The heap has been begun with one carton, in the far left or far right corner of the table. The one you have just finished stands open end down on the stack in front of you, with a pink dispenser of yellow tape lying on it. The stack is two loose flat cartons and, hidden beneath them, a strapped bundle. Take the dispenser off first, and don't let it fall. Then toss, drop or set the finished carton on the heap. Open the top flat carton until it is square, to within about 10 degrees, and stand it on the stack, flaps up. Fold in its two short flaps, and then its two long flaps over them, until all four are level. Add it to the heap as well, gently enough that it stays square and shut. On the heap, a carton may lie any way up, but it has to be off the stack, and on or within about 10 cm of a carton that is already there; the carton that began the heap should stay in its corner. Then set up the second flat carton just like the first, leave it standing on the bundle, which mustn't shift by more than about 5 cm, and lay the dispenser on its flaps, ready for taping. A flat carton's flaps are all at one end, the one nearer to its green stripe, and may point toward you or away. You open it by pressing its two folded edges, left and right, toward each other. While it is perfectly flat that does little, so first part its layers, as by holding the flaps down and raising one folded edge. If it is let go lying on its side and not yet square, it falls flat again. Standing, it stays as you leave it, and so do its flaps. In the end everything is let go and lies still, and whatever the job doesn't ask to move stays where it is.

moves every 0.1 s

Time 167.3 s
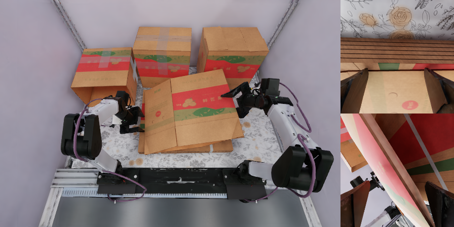C560 R564665360449566555544575451087 L458702347525597502492500600086

R470479487491523510500 L500520488494503507500
R479485489492526508500 L500520488494503508500
R477486492496528510500 L499520488494503508500
R474486496501528510500 L500520488493503508500
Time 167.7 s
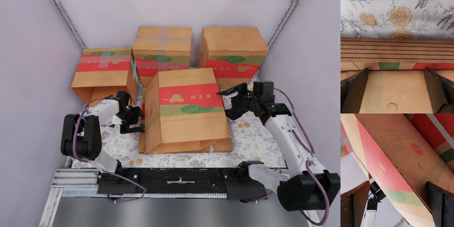C560 R555657356457564564527577442087 L458702347523597503491499600086

R479491500501522510500 L499520488493503507500
R480492502502518509500 L500518488493503507500
R485496505502516508500 L500516489493503506500
R484498503503514506500 L500515489494503506500
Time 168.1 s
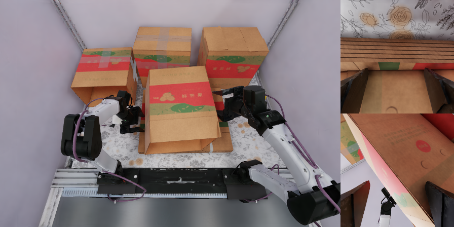C560 R549654355462559571514579441087 L458702347521598503491499600086

R485498502504511505500 L500514489494503505500
R489499502503508503500 L501512490494503505500
R491501502502506502500 L501511491495503505500
R492502502502503501500 L501509492495503504500
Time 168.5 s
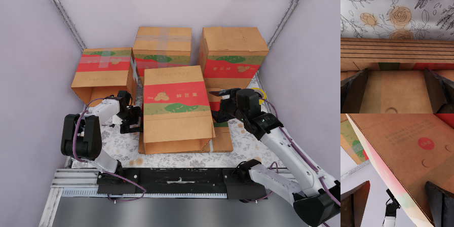C560 R544652354465556575507581442087 L458702347521598503491499600086

R491502501502502501500 L502508493496503504500
R490503500 L502507494496503503500
R489503499 L502505494496503503500
R489503498 L502504495496503503500
